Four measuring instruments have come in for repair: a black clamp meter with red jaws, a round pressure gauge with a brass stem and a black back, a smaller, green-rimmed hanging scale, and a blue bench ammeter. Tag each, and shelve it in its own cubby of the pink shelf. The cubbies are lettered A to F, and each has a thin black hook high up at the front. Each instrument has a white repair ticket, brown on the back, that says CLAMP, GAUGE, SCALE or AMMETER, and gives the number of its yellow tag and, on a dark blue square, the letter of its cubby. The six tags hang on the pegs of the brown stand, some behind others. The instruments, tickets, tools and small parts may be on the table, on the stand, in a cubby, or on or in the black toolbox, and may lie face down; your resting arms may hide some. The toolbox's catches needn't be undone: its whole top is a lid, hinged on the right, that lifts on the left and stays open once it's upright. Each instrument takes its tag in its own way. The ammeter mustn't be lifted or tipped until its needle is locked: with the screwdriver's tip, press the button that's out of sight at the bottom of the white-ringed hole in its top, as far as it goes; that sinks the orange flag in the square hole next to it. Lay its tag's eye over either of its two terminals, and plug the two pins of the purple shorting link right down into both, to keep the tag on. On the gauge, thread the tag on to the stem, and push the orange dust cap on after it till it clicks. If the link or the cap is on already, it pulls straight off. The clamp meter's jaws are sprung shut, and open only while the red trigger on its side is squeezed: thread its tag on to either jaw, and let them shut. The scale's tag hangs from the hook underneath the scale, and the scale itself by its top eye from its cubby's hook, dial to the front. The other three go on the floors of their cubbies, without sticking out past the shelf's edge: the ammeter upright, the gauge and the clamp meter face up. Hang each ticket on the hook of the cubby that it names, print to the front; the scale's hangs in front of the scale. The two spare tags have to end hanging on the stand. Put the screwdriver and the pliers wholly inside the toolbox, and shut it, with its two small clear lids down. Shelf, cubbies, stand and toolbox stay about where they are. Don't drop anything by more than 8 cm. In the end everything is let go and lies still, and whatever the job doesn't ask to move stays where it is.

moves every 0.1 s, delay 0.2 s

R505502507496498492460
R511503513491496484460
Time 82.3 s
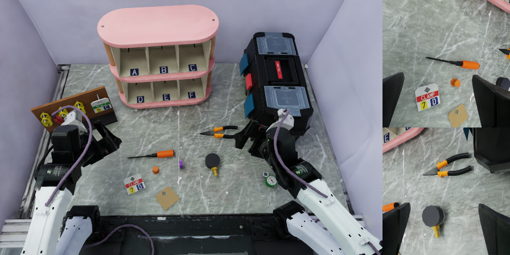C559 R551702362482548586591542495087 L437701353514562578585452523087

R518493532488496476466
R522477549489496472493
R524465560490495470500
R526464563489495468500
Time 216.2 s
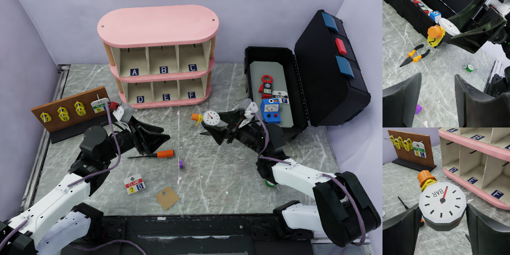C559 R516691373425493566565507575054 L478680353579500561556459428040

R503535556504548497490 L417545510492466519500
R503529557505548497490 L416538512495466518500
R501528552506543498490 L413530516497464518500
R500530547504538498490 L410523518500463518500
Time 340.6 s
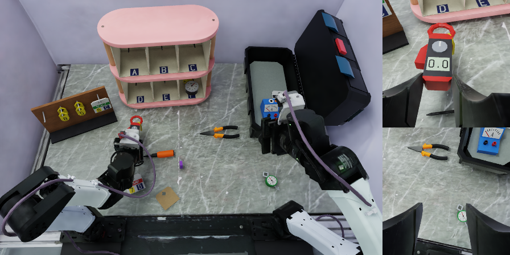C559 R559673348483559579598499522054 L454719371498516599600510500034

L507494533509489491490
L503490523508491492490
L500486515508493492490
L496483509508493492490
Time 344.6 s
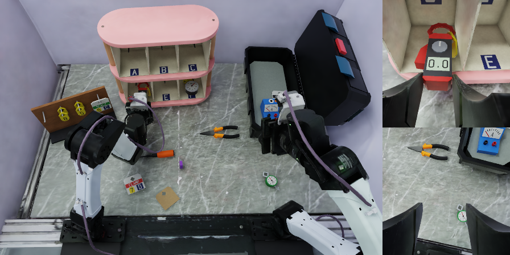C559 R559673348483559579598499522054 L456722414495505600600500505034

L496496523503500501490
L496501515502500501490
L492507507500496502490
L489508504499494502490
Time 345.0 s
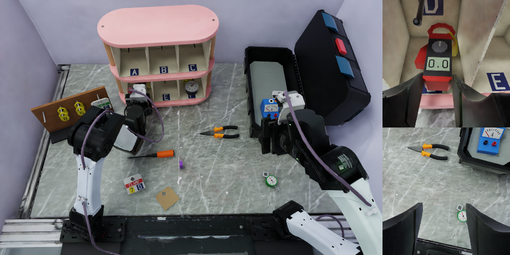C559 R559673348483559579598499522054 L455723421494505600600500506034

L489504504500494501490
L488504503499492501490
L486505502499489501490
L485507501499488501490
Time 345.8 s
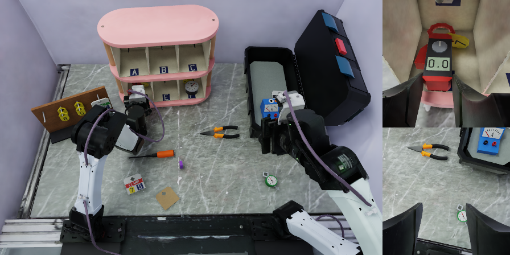C559 R559673348483559579598499522054 L450727421482507598598502518034

L500504501500495499490
L500503501500496499490
L500503502
L500503502
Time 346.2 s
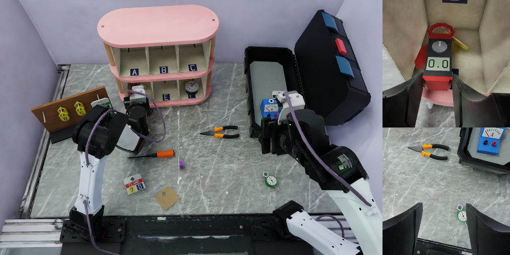C559 R559673348483559579598499522054 L449727421479507597598502521034

L500503502
L500503501
L500503501
L500503500
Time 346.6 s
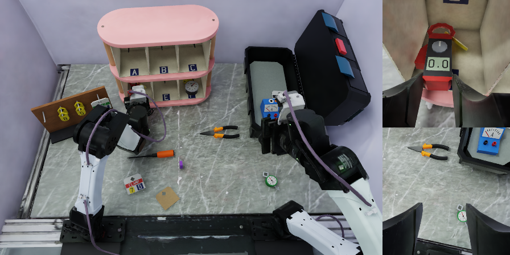C559 R559673348483559579598499522054 L449727421477507597597501523034

L500503500
L500503500
L500503500
L500503499
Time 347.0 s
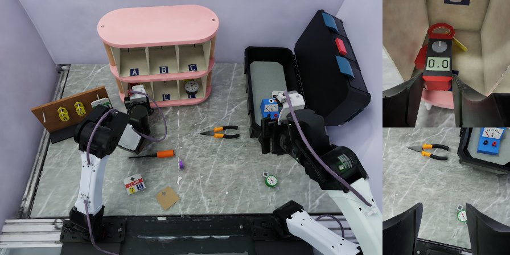C559 R559673348483559579598499522054 L449727421476507597597501524034

L500503499
L500503499
L500503499
L500503499
L500502499
L500502499
L500502499
L500502499
L500502499
L500502499
L500502499
L500502499
L499502499
L500502499
L499502499499500500514
L499502499499500500511
L499502499499500500511
L500497500
L500494501503500499500
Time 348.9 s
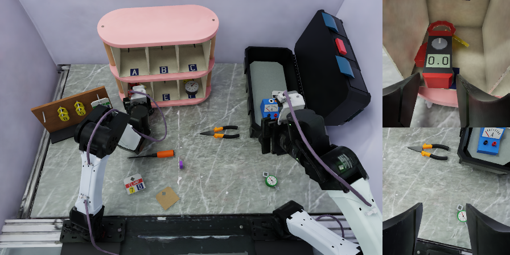C559 R559673348483559579598499522054 L449729421476509597597502524045

L500494501503500499500
L499490489504499499500
L499486478505497498500
L499486480504498499500
L502484478503498499500
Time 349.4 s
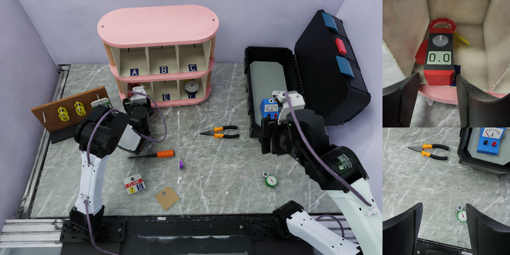C559 R559673348483559579598499522054 L449729417476509597597502523045

L502481481503498499500
L501480480503498499500
L502479485504498499500
L502477490505498498500
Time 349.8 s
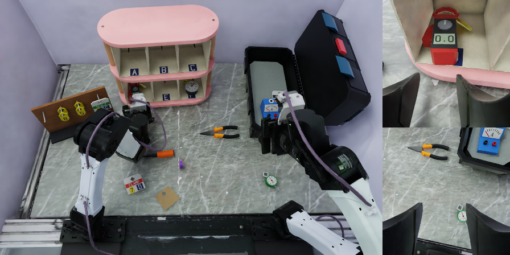C559 R559673348483559579598499522054 L450730410477511597597504523045

L502476492506498498500
L502476493506499498500
L502476493506499497500
L502475495506499497500
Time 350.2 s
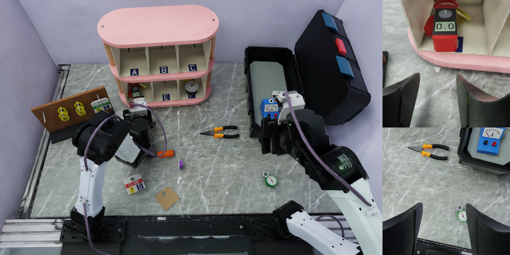C559 R559673348483559579598499522054 L451730406477512597597505522045

L503474495507499497500
L503474496507499497500
L502477498507499497500
L500477501507498497500
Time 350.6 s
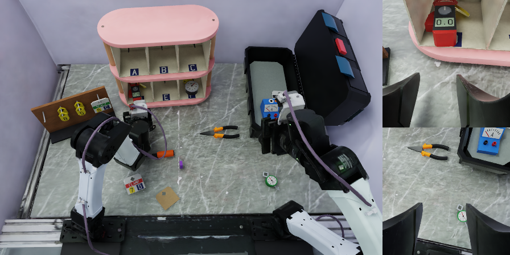C559 R559673348483559579598499522054 L452730404479513597598506521045

L500476503507498496500
L500476504507498496500
L500476504507498496500
L500476504507498496500
L500479503507498497500
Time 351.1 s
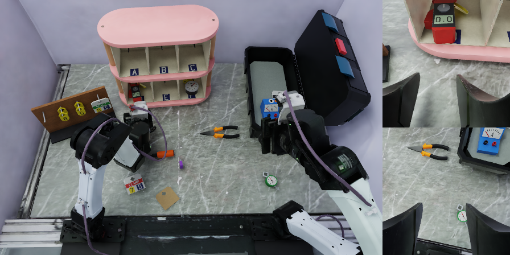C559 R559673348483559579598499522054 L452729403478512597598505521045

L500485503505499498500
L501493502503499499500
L501498501
hold
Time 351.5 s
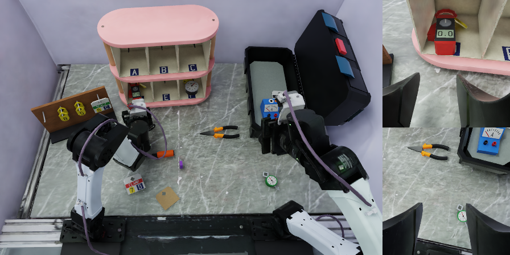C559 R559673348483559579598499522054 L451724404477508597597501523045

hold
hold
hold
hold
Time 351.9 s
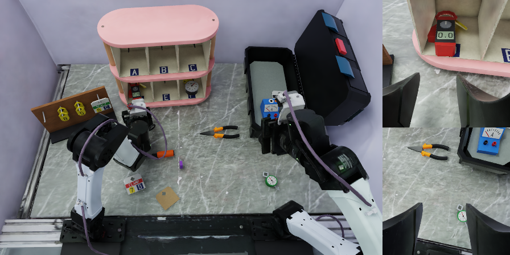C559 R559673348483559579598499522054 L451724404477507597597501523045

L501507491492500497535
L501514480485498494535
L504516464474499490525
L504521449466499488500
L500531435457499488500
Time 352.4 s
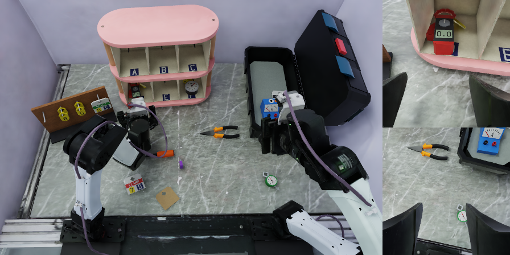C559 R559673348483559579598499522054 L453721402478513597597496523080

L496543426450498490500
L494551419445497491500
L494548414442496490500
L494540408441495490500
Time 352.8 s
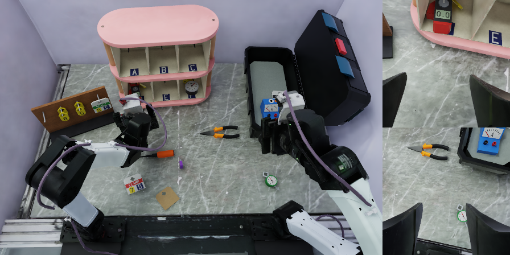C559 R559673348483559579598499522054 L455720390481541589596489526080

L492533403441495490500
L491530401441496491500
L489528400442497492500
L489523403444496492500
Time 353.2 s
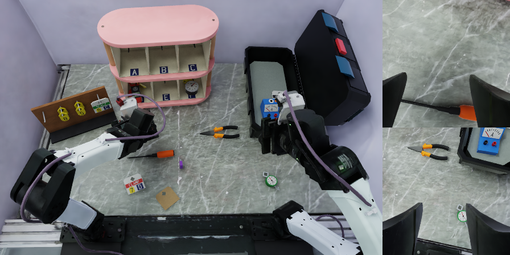C559 R559673348483559579598499522054 L457724369488579560594491532080

L490517406446495490500
L493512415453494490500
L495511421458494491500
L496510431467495494500
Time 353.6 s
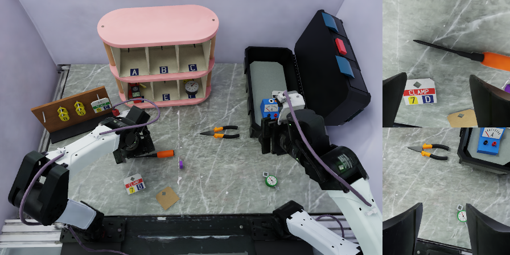C559 R559673348483559579598499522054 L455727350496597524593495537080

L495509440474496497500
L493509453481497499500
L492507463485497501500
L493504472488498501500
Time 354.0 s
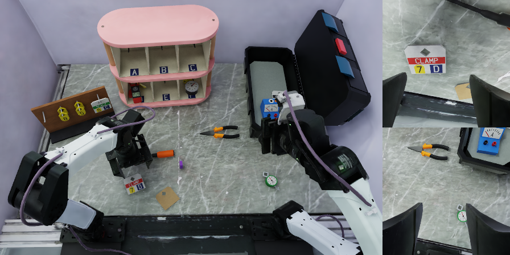C559 R559673348483559579598499522054 L455729339500600508592497540080

L493504475489498502500
L493505476489498502500
L493505476489498502500
L493504479490499502500
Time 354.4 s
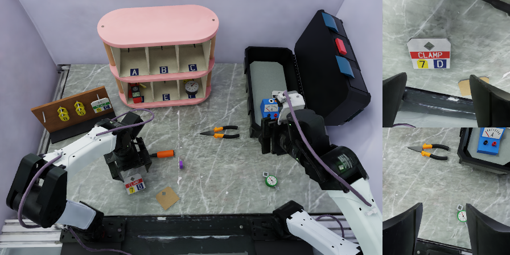C559 R559673348483559579598499522054 L456729339501600507591497540080

L494503484492499502500
L496502491495499501500
L498502496
L499502499
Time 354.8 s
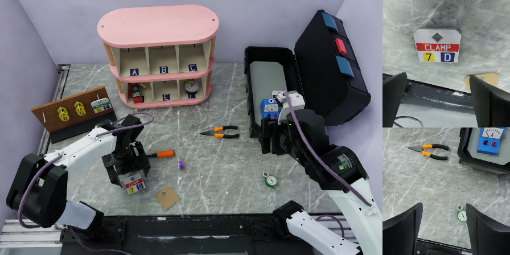C559 R559673348483559579598499522054 L454729334500600499591501541080

hold
L499501502
L499501502
hold
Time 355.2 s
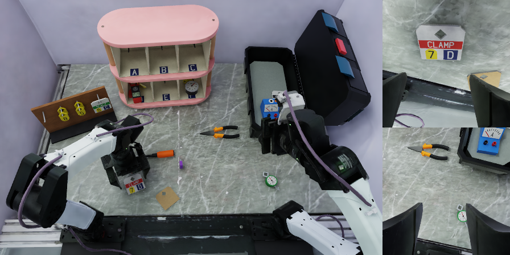C559 R559673348483559579598499522054 L454729333500600498591501542080

hold
hold
hold
hold
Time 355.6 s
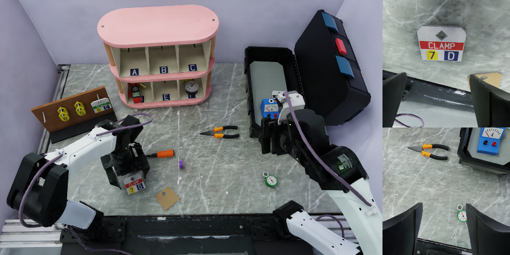C559 R559673348483559579598499522054 L454730333499600497591502542080

L503504504502501500500
L504509508504501499500
L504513507503501499500
L505515506503501498500
L505515506503501498500
L505515506503501498500
L505514506503501498500
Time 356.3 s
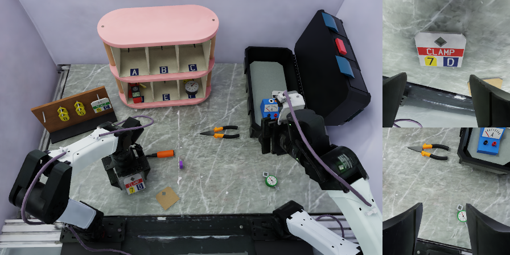C559 R559673348483559579598499522054 L454734333499600498591502542080

L505513506503501499500
L504510505503501499500
L503508503
L502508501501501499500
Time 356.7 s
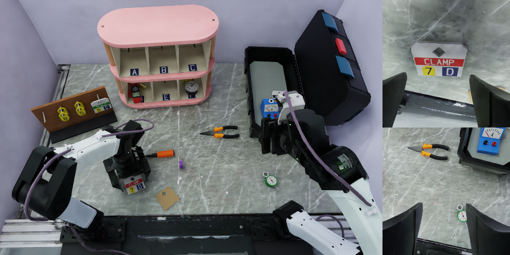C559 R559673348483559579598499522054 L454738334500600498591501542080

L501508499
L501507499500501500500
L501505500
L502502502
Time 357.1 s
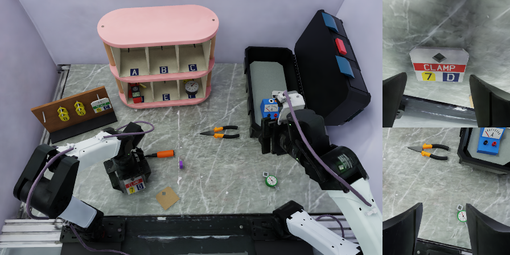C559 R559673348483559579598499522054 L454740333499600497591502542080

L503501502
L503501502
L503501502
L502501502
hold
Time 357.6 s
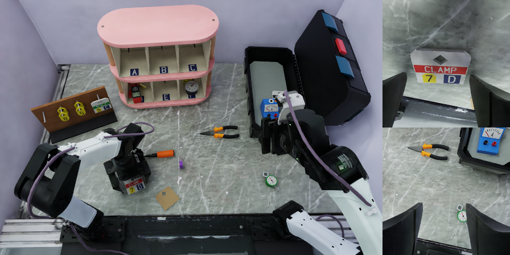C559 R559673348483559579598499522054 L454741333499600497591502542080

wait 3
L500502499
L500504499
L500504499500501500460
L500504499500501500460
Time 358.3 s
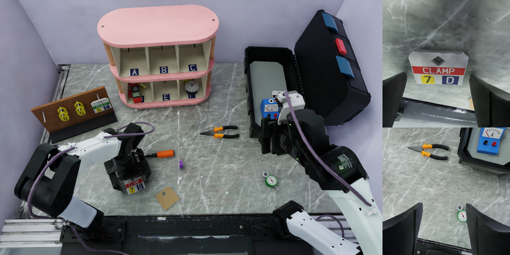C559 R559673348483559579598499522054 L454741333500600498591501542080

L499503498499501501460
L498503498499500501460
L498503498499500501460
L498503498499500501460
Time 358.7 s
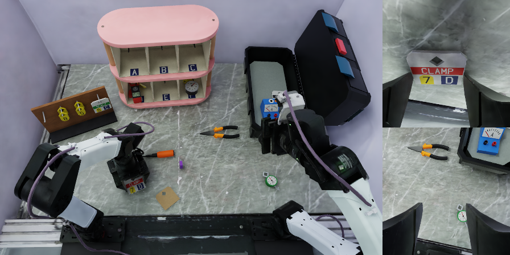C559 R559673348483559579598499522054 L455741334501600498591500542063

L498503498
L498503498
L498503498
L498503498
L498503498
L498503498
L498503498
L498503498
L495491503502500504490
L492479507504500506490
L494467527517502508490
L497457549529503509490
L498454563539506511490
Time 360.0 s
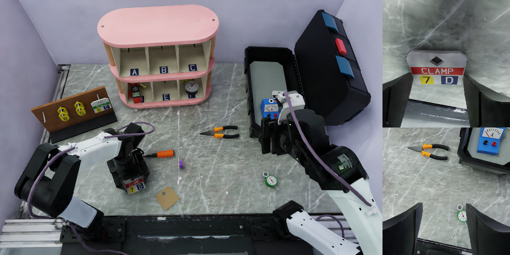C559 R559673348483559579598499522054 L454738336498600504591501540063

L496457568543507513490
L493461570545506515490
L493460573547506516490
L494460573548504515490
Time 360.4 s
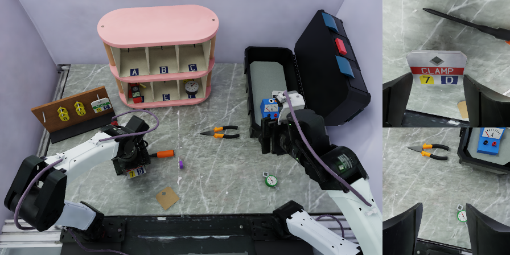C559 R559673348483559579598499522054 L455730349491594533594497533063

L494460570547503514490
L496462562542502511490
L498461556538502508490
L500461550534502506490
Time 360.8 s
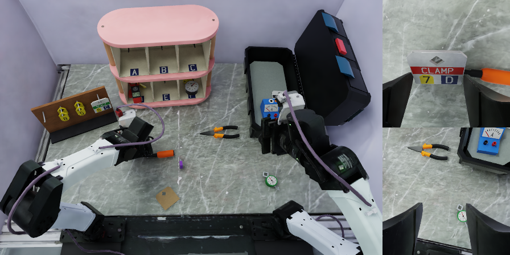C559 R559673348483559579598499522054 L454725366484572568597498525063

L501462546532502505490
L501463543531502505490
L501465542530501505490
L500465541529501506490
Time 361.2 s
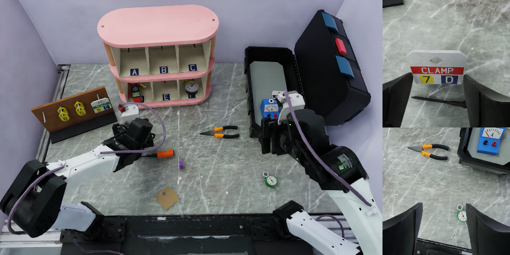C559 R559673348483559579598499522054 L455721375486555582598497519063

L499463541530500505490
L499461540531500505490
L498459540531500504490
L499457540531501503490
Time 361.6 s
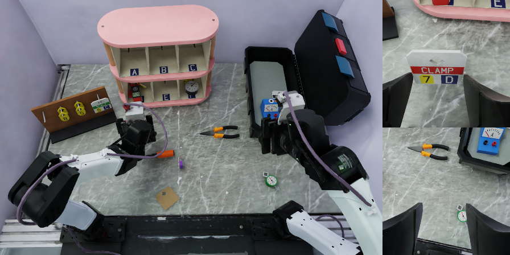C559 R559673348483559579598499522054 L456719383488538592599500513063

L501454540532503502490
L499457545529502500490
L498461550526501499490
L495461551522499498490
